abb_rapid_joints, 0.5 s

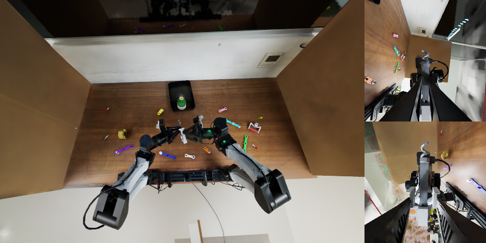R joints 24 69 30 25 -65 86, 213 10 253, 1 99 -10, -13 -10 -99, 46. L joints -18 61 14 48 44 -100, 247 42 245, 46 -89 1, 15 10 98, 13. Camera 28 26 910, 37 0 -93, -4 -100 -1
T_ROB_R: MoveAbsJ [23.7,69.1,30.0,24.9,-65.1,86.2], vmax, fine, tool0;
T_ROB_R: g_MoveTo 46.3;
T_ROB_L: MoveAbsJ [-18.3,60.8,14.3,48.2,44.3,-100.1], vmax, fine, tool0;
T_ROB_L: g_MoveTo 13.1;

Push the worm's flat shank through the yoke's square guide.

T_ROB_R: MoveAbsJ [23.4,69.0,30.0,24.7,-64.8,86.3], vmax, fine, tool0;
T_ROB_R: g_MoveTo 0.3;
T_ROB_L: MoveAbsJ [-21.1,55.3,13.2,43.5,40.1,-99.1], vmax, fine, tool0;
T_ROB_L: g_MoveTo 0.0;
